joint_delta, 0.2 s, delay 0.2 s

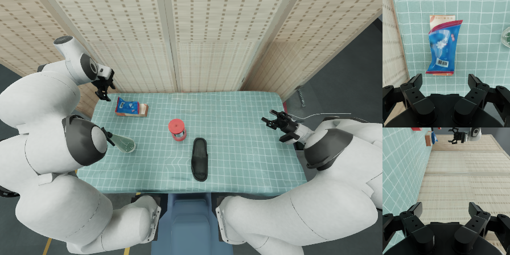R joints -37 33 -14 -116 82 77 75, 509 -455 197, 57 82 0, 0 0 100, 85. L joints 8 27 13 -92 -6 118 71, 639 472 223, -1 1 -100, -100 6 1, 85. Camera 150 -21 876, 38 1 -92, 1 -100 -1

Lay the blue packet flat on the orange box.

L500495500494499502502501
